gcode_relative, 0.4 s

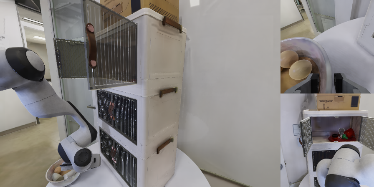R 468 228 58, 38 58 -72, 72 -68 -17, 23. Camera 82 -322 629, 90 40 -20, 41 -91 1

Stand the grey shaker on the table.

G91 G1 X-25.3 Y12.4 Z57.2 A-12.7 B10.2 C4.1 S24.6
